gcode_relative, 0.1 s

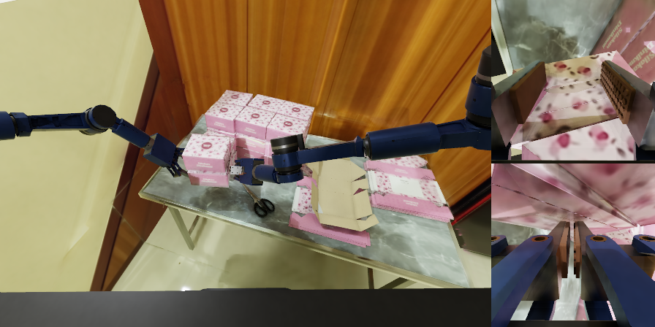R 544 43 151, 62 46 -63, 73 -7 68, 3. L 557 205 143, 17 -53 -83, 97 -7 24, 50. Base. Camera 19 0 746, 68 0 -73, -1 -100 0

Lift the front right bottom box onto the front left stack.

T1 G91 G1 X2.9 Y3.1 Z13.5 A0.0 B-0.3 C-0.9 S4.5
T2 G91 G1 X6.1 Y2.6 Z13.1 A0.0 B0.0 C-1.0 S50.9
